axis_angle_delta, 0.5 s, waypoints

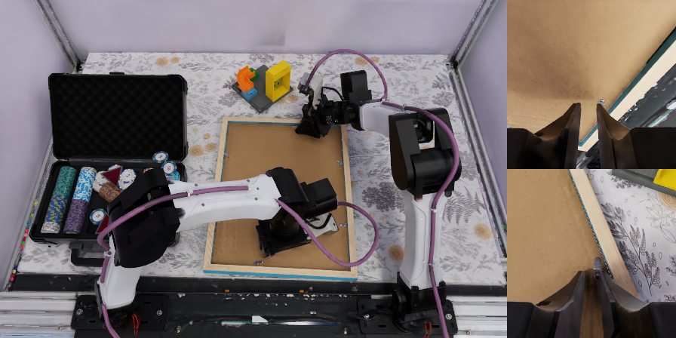R 481 -97 33, 31 81 -50, 92 -39 -7, 17. L 130 -12 55, 0 -2 -100, -95 -31 1, 16. Camera -186 -5 929, 51 3 -86, 2 -100 -2

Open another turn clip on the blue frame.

right position: -0.4 -1.0 5.6; rotation: -0.96 -0.29 -0.05 8.5
left position: 5.5 6.0 2.2; rotation: -0.06 0.00 -1.00 11.2; gripper: 2.9
